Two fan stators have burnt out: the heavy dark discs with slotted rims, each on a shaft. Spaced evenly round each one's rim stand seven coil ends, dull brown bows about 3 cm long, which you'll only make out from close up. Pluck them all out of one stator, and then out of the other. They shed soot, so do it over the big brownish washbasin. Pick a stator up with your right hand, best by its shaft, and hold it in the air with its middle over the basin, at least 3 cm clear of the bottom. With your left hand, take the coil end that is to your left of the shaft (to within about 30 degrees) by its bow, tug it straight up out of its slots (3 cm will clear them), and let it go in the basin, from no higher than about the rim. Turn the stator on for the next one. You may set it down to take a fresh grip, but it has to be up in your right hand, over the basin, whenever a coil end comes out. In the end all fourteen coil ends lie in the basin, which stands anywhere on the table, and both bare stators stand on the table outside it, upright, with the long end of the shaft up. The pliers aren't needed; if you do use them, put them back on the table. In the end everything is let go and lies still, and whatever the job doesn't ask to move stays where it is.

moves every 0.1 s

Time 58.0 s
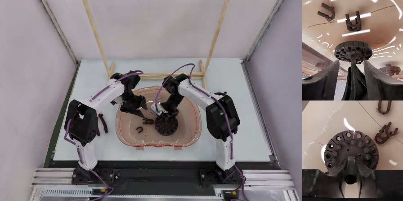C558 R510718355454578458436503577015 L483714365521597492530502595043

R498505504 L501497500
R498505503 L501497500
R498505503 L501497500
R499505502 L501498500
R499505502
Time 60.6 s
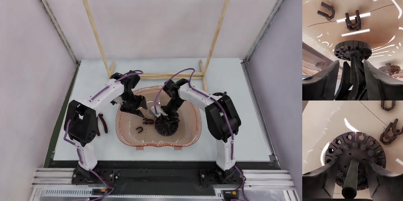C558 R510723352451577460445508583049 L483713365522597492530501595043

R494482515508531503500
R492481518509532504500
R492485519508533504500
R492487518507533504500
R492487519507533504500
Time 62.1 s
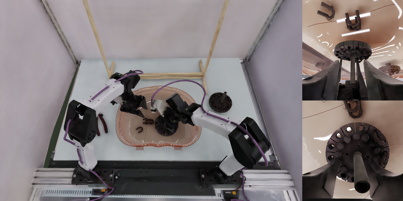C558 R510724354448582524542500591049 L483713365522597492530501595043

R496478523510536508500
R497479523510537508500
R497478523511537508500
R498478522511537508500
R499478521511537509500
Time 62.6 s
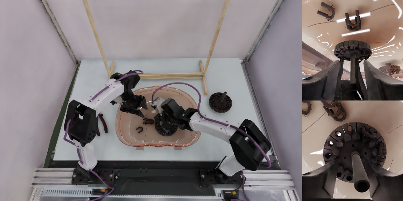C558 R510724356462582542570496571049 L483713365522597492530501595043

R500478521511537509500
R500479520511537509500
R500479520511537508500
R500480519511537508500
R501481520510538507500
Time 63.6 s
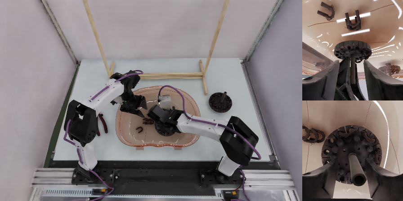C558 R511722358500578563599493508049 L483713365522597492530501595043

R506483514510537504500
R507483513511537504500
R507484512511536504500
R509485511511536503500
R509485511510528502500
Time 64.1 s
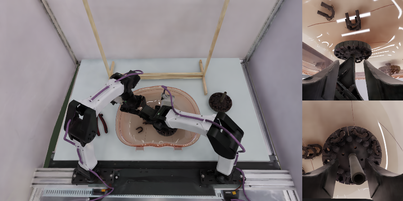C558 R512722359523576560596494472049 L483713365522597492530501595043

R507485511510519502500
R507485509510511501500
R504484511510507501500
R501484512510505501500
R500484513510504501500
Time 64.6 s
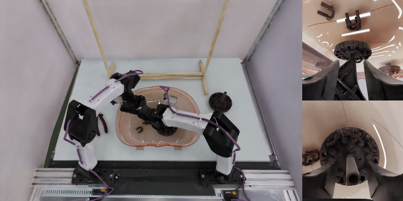C558 R514721359529575559592494461049 L483713365522597492530501595043

R499485512509503501500
R499488510507502501500
R500492506505501501500
R500495503
R500497501
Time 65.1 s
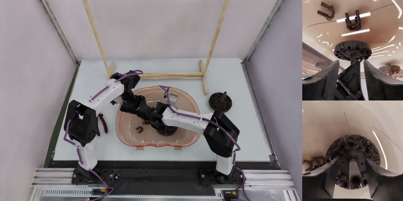C558 R514719362531571563591497459049 L483713365522597492530501595043

R500497500
R500498499
R500498499
R500498499
hold
hold
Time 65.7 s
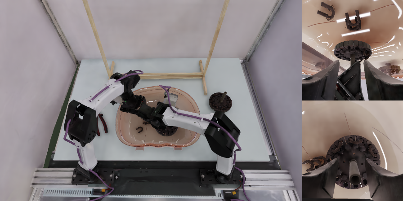C558 R514718362530571564591498459049 L483713365522597492530501595043

hold
R500502499
R500503499
R500503499
R500503499499500500460
R500503499499500500460
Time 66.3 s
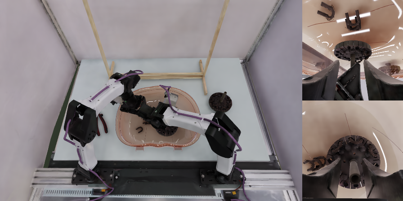C558 R514717362531571564591498459027 L483713365522597492530501595043

R500503499499500500461
R498503500499500501485
R499502500499500501485
R499502500500500501485
R499502500
R499502500
R498488504503501502490
R497473509507501503490
R496463512509501503490
R495462512508494503490
R494461512506487503490
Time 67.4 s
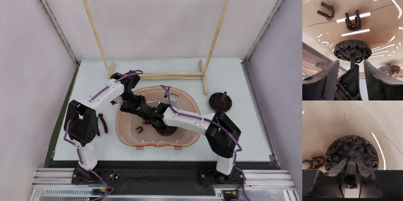C558 R514717362530571564592497461015 L483713365522597492530501595043

R494459512506480503490
R495458513506476504490
R496455515507475503490
R496453519509475503490
R494451522511475504490
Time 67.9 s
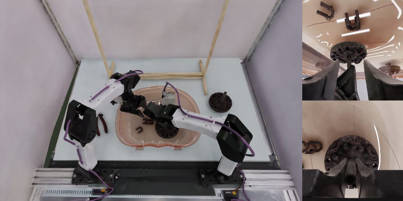C558 R514717359512578562599493489015 L483713365522597492530501595043

R492449523513474506490
R490447524513474507490
R488445525514474508490
R485444526514474509490
R484444526515474510490
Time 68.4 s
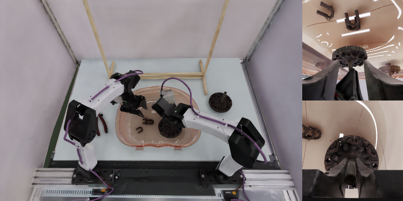C558 R515715359494581558598492520015 L483713365522597492530501595043

R484445525515475511490 L509494500499498498500
R483445524515477512490 L516490499499496497500
R483446524515480512490 L521486499499495495500
R482446524516486513490 L517490498498496496500
R481447524516488513490 L515491498497497497500
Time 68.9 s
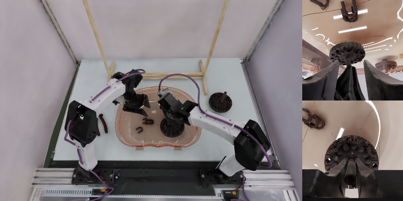C558 R516714359482584551590494542015 L488710366526596493526500597043

R481446524516490514490 L513492499498496497500
R481446525517491514490 L513492499498497497500
R482445526517492515490 L512496496497497498500
R482444526517493515490 L512496497497498498500
R482443526517493515490 L511495499498498498500
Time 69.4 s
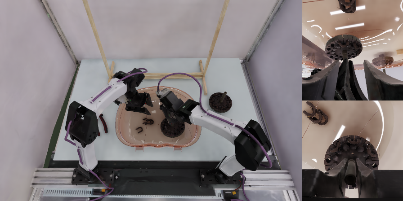C558 R516714359477585547586495551015 L491707366529596494522499597043

R481443526518493515490 L511496499497498498500
R481443526518494515490 L509498498497498499500
R481443526518496515490 L506501497497499499500
R481443526518498516490 L504503497497499500500
R481443526518499516490 L502503497
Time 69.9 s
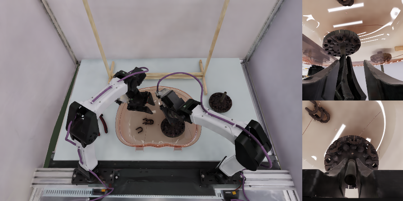C558 R516714359474586545583496556015 L494705366531595495520499598043

R482443526518499516490 L502503497
R482445526518500515490 L502503497
R481452525516500514490 L502503497
R481462522513500511490 L501503498
R483475519510500509490
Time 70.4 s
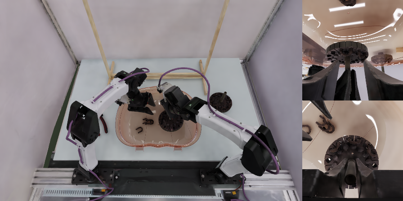C558 R513703363466577553583498556015 L494707365531595493520501598043

R488486513506500506490
R493495508503501503490
R496498505
R497499504
R497499504
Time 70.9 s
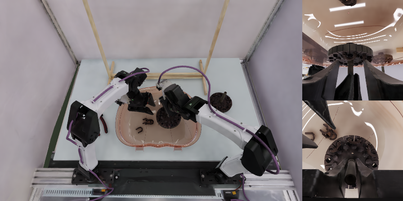C558 R511700364463574556583499556015 L494706365531595492520501598043

R498500503
R498501503
R499502502
R499502502
R499503501
R499503501
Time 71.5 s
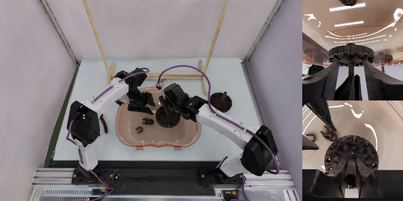C558 R511700365463573557583499556015 L494706365531595492520501598043

R500503501
R500503500
hold
hold
hold
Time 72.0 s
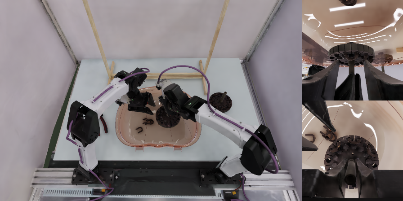C558 R511700365463574557583499556015 L494706365531595492520501598043

L506505498
L511509497
L514512497
L515514497
L512516498
L508515499
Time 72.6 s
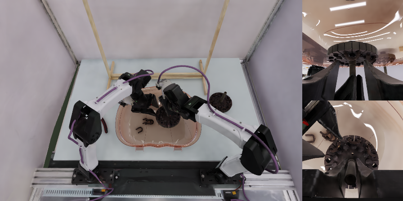C558 R511700365463574557583499556015 L499708364531595492521501598043

L504516499
L502517499
L501518498
L501518498
L501515499
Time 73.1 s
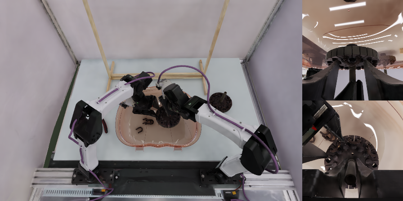C558 R511700365463574557583499556015 L500711364531595492521501598043

L501512499
L500511499
L500510499
L499510498
L499510498
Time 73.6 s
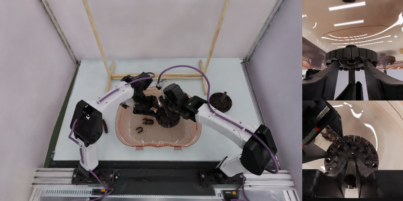C558 R511700365463574557583499556015 L500712364531595493521501598043

L499509498
L499506500
L499503500
L498503500
L498503500
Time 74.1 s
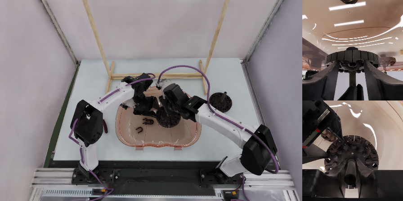C558 R511700365464574557583498555015 L500713364532595492520501598043

L498503499
L498502499
L499502499
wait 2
L499501500500501501460
L499501500500501501460
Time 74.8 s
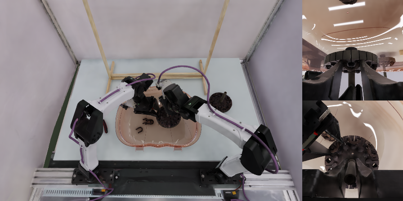C558 R511701365464574557583498555015 L500713364532595493520501598030

L499501500500501501470
R499498501 L499500500500501500471
R499498501 L499500500500501500471
R497501503 L499491500
R495504506 L499483500
R494507508 L499475500
R493510511 L500468501
R495511509 L501464501
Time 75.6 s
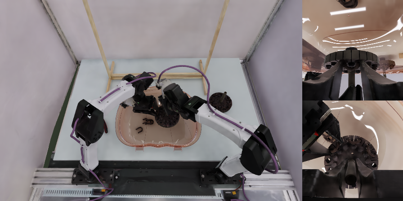C558 R510700366461572557583500556015 L498712365526596492520502598030

R497512508 L505461499500501496490
R500514505 L508463497500501493490
R502515504498500496490 L511466496500502491490
R503517502498500495490 L513468494500502489490
R504517502498500495490 L514468494500502489490
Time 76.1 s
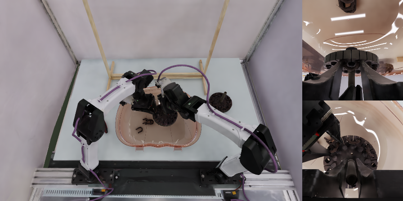C558 R508699367459570558583502556015 L496711366520598493519503598030

R504517502498500495490 L515468494500502488490
R505516501498500495490 L516468493500502488490
R506514500498500494490 L517468493499502487490
R508515499498501494490 L518469492499502487490
R509515498497501494490 L519471491499503486490
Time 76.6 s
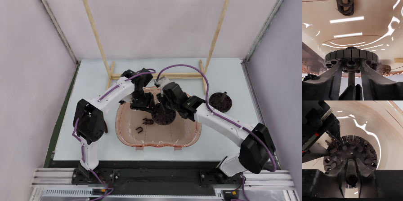C558 R507700369459570559583501556015 L496708367521598494518502598030

R509516497496501493490 L520473490498503486490
R506506496498501497490 L511487491498502492490
R500483496502500504490 L495513500497499502490
R492472498505494508490 L481523507498499506490
R490471498505489509490 L466528511499499508490
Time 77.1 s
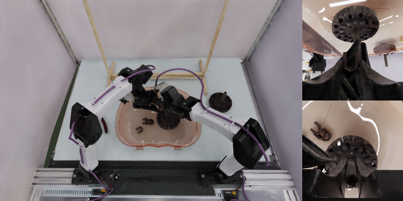C558 R511710367467578553582496557015 L501699362534594491523501597030

R489472497505485509490 L454530514501499511490
R489474496504483508490 L448536518503498512490
R489476495504481507490 L450538517505498512490
R488477494504480507490 L454543515506499512490
R489477494503484508490 L464536513506500511490
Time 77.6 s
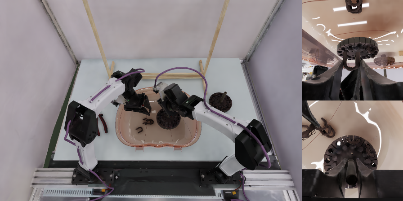C558 R511708366459578547572497569015 L488709364530595489522505597030

R488476492503481508490 L473526514506500510490
R488476490503477508490 L480516513506499509490
R487475488502473508490 L483513511505499509490
R487474486502470508490 L483513509504498509490
R486474484501468508490 L482513508503498509514
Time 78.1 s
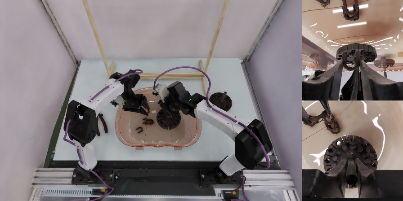C558 R510708365449578537556497583015 L487711366530595491524502597030

R484472483501467509490 L482513508503497509514
R482470483500468509490 L491507503502497507513
R481470485500470510490 L500500498502497505500
R480472486499473510490 L509493495501498502500
R482478487498479509490 L508493496501498502500
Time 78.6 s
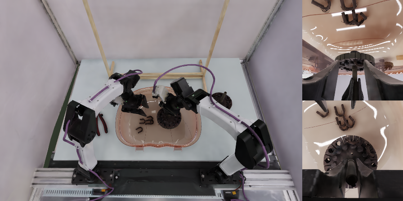C558 R510704363440576524532496595015 L486712366527596492522501597043

R484484486496481508490 L510492495500498501500
R485487485495483507490 L509492496500497501500
R485486486494484508490 L510490496500497500500
R485484487494485508490 L510488496500497500500
R484482487495486509490 L510487497500497499500
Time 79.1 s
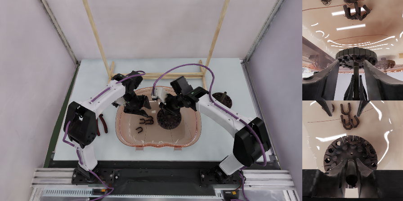C558 R510705362438577516521496598015 L489710364528596492522501597043

R484481487495486509490 L510488497500497499500
R484482486494486509490 L510489496500497499500
R485483486493487509490 L509490496
R485485486493489509490 L507491497
R486485486493491509490 L505492499
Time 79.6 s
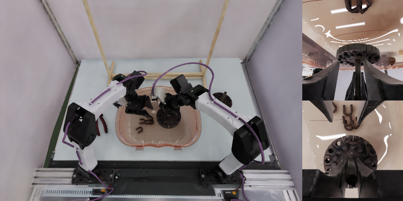C558 R509704362437577513514495599015 L491709363529595493522501598043

R486485486493492509490 L503494500
R486485486493492509490 L503494501
R486486486493493509490 L503494500
R487488487494493509490 L503494500
R490492488494495507490 L503495500
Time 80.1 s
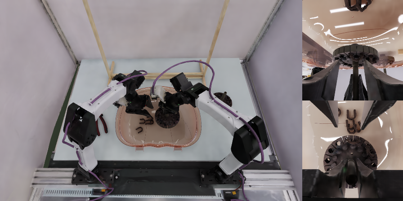C558 R507701361434575509511497599015 L492707363530595493521501598043

R492496489495496506490 L501498500
R495498491496497504490
R496499494497498503490
R497500496498498502490
R498500498
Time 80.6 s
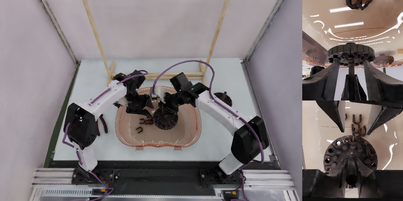C558 R506700359431572505508501600015 L492707363530595493520501598043

hold
hold
hold
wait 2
L505504498
L509507496499500500500
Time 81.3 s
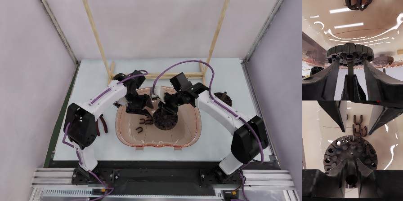C558 R505700358431572504507502600015 L492707363529595493520501598043

L512510494
L513512494498499500500
L511514495
L506514497497498501500
L503517498497498501500
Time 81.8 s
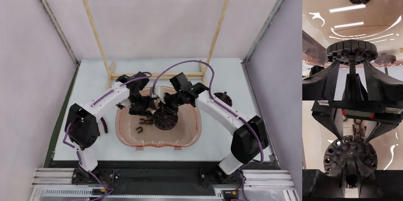C558 R505700358431572504507502600015 L496707361530595493520501598043

L502519498497499501500
L502522498497499502500
L502522497497500502500
L502520498
L501519498497500502500
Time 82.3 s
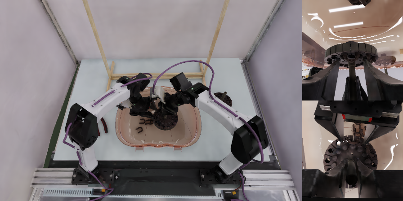C558 R505700358431572504507502600015 L496709361530595494519500598043

L500518498497499502500
L500518498497499502500
L499518497497500502500
L500516497497500502500
L500514498497500502500
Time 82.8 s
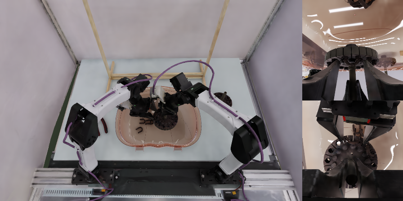C558 R505700358431572504507502600015 L496711360529595493519501598043

L501511499
L500507499
L500503499
hold
hold
hold
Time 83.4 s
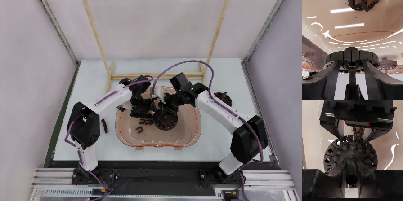C558 R506701358431572503507502600015 L497713360529595492519503598043

L499500500500500500460
L499500500500500500460
L499500500500500500471
L500500500500500500471
L500500500500500500471
R496502500 L500492500
R492505501 L500483501
R488507501 L500475501
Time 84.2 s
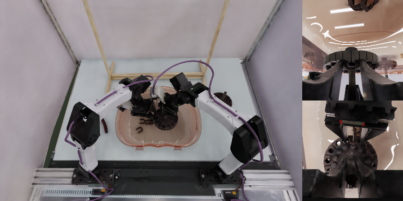C558 R505700358431572503507502600015 L496713361528596492519503598030

R485510503 L501468502
R486511502 L502464501
R489513501 L506461500500501495490
R492515501 L509464500500501493490
R494518500499501497490 L512467499500501491490
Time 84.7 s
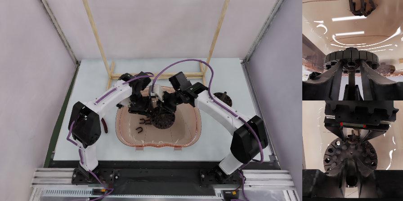C558 R503698359428569505508501600015 L493709361519598492517505598030

R496520500499501496490 L515470499501501489490
R497521499499500495490 L516471499501501488490
R498520500499500495490 L517471499501501488490
R500519501500501495490 L518471499501501487490
R503518501500501495490 L521470499501502486490
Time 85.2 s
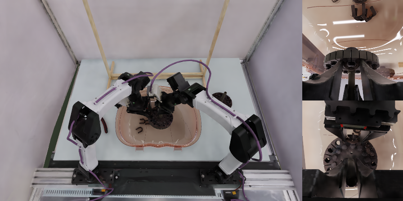C558 R500699359427569504507501600015 L490709361515598491516507598030

R505517500499501495490 L523471498501502486490
R506517499498501495490 L524472497501502485490
R506515498498501496490 L523477495500502486490
R503495497 L501502492497501498490
R500500500500500500490 L500500500500500500490
